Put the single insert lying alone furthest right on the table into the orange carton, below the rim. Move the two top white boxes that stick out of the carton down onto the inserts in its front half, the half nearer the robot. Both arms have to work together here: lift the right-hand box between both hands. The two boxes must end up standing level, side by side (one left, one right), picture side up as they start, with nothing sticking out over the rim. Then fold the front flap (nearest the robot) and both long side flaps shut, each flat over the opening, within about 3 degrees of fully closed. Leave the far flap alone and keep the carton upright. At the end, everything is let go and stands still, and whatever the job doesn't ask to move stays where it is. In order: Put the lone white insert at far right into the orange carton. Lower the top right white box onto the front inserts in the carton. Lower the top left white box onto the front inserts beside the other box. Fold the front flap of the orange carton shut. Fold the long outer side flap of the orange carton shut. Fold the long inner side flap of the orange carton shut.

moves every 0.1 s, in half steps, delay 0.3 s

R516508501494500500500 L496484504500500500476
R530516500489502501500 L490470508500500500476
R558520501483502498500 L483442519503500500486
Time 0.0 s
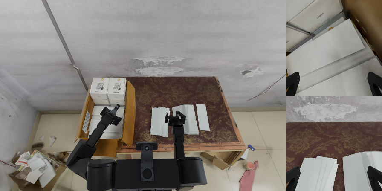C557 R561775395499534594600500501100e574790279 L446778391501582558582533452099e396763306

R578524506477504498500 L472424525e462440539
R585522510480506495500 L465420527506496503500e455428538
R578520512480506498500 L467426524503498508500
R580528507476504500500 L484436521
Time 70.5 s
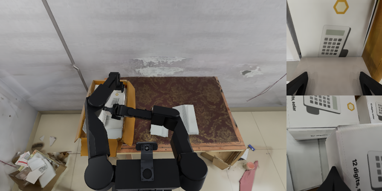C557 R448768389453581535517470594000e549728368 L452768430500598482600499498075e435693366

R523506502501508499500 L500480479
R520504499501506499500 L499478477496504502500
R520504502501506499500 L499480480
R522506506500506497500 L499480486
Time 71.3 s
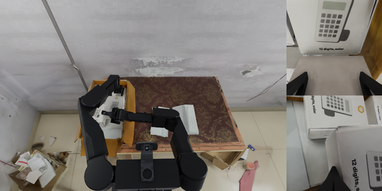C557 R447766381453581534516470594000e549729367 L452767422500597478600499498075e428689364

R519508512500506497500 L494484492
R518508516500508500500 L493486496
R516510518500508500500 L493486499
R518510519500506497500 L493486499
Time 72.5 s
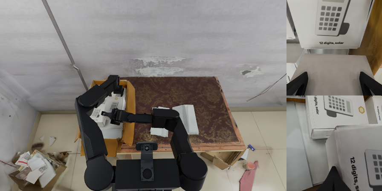C557 R447765380453581535517469594000e549729367 L452765420500598478600499497075e426687363

R516510518500506497500 L494492500
R516510518499506499500 L496492499
R516508518499506499500 L494492500
R516510518499506499500 L497492500
R516510518499506499500 L496492499
R516508518500506497500 L497492500
R515512513500506497500 L496498496
R515516511499506499500 L494502492
R513528501 L491512481496500502500
R510534492 L490522472
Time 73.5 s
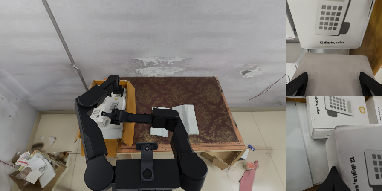C557 R448765379453581535517470594000e549730367 L452765420500598478600499497075e426687363

R508540488 L491536471
R506542487 L493548469494502500500
R505542488 L493558472493502502500
R505542494 L492560476493500502500
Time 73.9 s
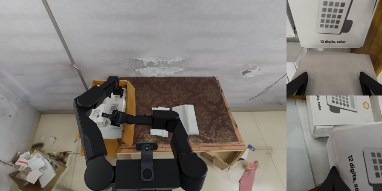C557 R448770378454581535519470593000e549733366 L451767418500598479600499497075e424688362

R507536501 L492552485494500503500
R509532508 L494544489
R509528514 L494540495
R511528515 L498538496
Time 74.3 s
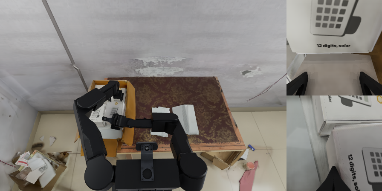C557 R447777374453581534518471594000e548736364 L451776415500597476600499497075e423692363

R511522515 L497530494
R512520511501504496500 L500524494
R512520508501504496500 L500520497
R509518502500504497500 L500518500
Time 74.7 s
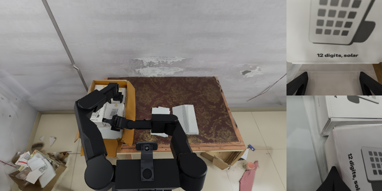C557 R447779374452581534518471594000e548738363 L450781415501597477600499498075e424695363

R507516495 L501512501
R507514490 L499506504
R504512487 L499504504
R502508483 L499502507
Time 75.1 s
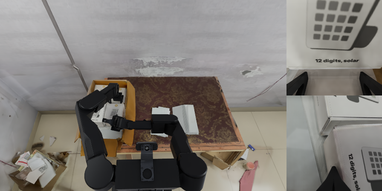C557 R447779374452580536519470593000e548739363 L450782415501597476600499498075e424696363

R500508479 L500502508
R498508479 L500502508
R498508479 L500502506
R495508479 L502500507
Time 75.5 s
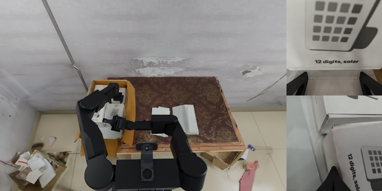C557 R448780374454581537520469593000e548739363 L450782415501597475600499497075e425696364

R495508479 L500500506
R496508478 L502500507
R498508479 L503498506
R498508482 L503498506
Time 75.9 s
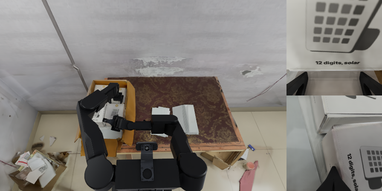C557 R448779375454580538521469593000e548739363 L450782415500597474600500497075e426697364

R496508486 L500496503
R499508489 L500498503
R500504492
R498502493
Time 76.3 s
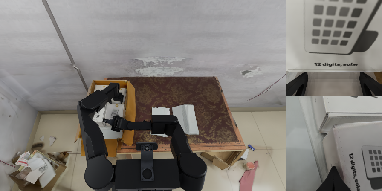C557 R448780374454581537521469593000e548739363 L450782416499597474600500497075e426697364

R498500496
hold
hold
hold
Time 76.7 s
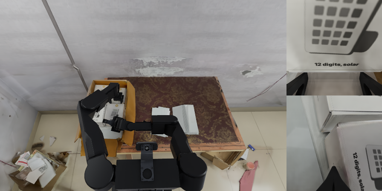C557 R448781373454581537521470593000e548740363 L450782416499597474600500497075e426697364

hold
L500502503504500498500
L502504504510500498500
L502508507515500498500
L502512510521502498500
L500510508515500498500
L500508508511498497500
L502508507508498497500
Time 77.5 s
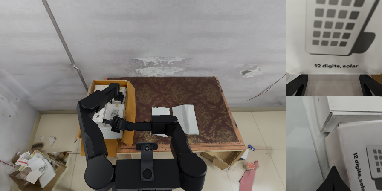C557 R448781373454581537521470593000e548740363 L451783419499599486600501497075e426697364

L502508504506500497500
L499508504504500498500
L499508507504498498500
L500510503
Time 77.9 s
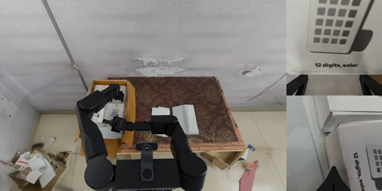C557 R448781373454581537521470593000e548740363 L451783422499600493600501498075e424697363

L499508504e491516498
L497508506503498497500
L500508503503496494500
L497506497
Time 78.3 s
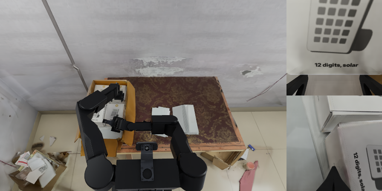C557 R448781373454581537521470593000e548740363 L450784423498600495600502497075e424697363

L500504497
L500504497
L500504497
L498504496
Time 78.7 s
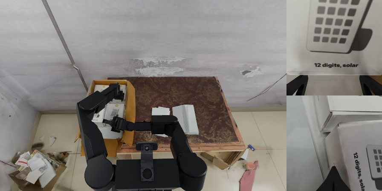C557 R448781373454581537521470593000e548740363 L451784424499600497600501498075e424699363

L496504496
hold
hold
hold
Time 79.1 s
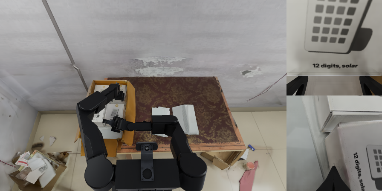C557 R448781373454581537521470593000e548740363 L451785424500600497600500499075e424699363

hold
R500486497 L500488500
R498472496 L500478500
R498440493 L497446503503502500500
R498414493502502504500 L499418504504506501500
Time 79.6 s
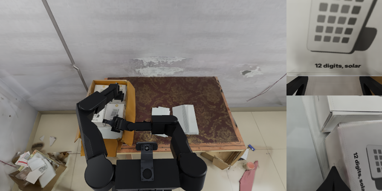C557 R448781373455581536520470593000e548739363 L450785424500600497600500499075e423698363

R502400491501506514500 L495386512508508500500
R509406484498508520500 L491378510510508501500
R526438472493510523500 L478402491513508501500
R540456474491516527500 L469422477516510501500
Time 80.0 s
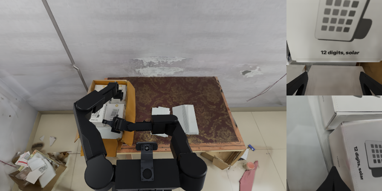C557 R449771370455582536523472593000e549739363 L449774424501600497600499497075e419693361

R543482482490514520500e547514496 L475450474511510499500
R537488480490510518500e540508498 L470464467513508498500
R536476484494512516500 L465472458517510499500e437470448
R539476481494514519500 L455470446518510498500e423472433
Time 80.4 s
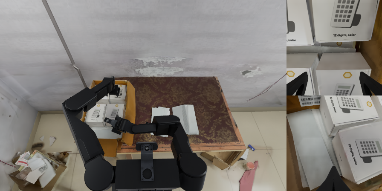C557 R453763362445576534534484592000e553741362 L443760420501600503600499494075e409683354

R540486471492510520500 L445472445517508499500
R540488471494508519500e540528482 L452480443517508499500
R541486475495510520500e542524484 L453482441516508501500
R529490486499506513500 L473486459510508501500
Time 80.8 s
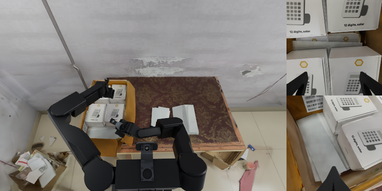C557 R457760357439572534541491591000e557744361 L435756414504599514600497491075e398680345

R530506470501498511500 L473486462511508499500
R534508463506498517500 L465484458516510501500
R543514450505498518500 L448480442517506499500
R531516463500498508500 L463486461511502499500
